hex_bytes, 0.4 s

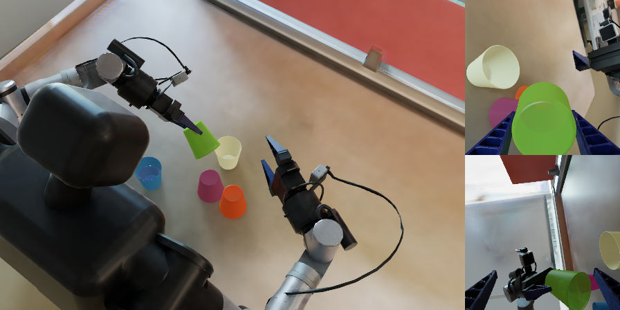R 86 1081 650, -36 5 93, -6 99 -8, 103. L -98 1109 730, 81 49 -32, 27 -80 -53, 62. Camera 1300, 0 86 51, 100 0 0

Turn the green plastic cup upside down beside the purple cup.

83080779B8037AE8190006C8746783A276D6AB673C
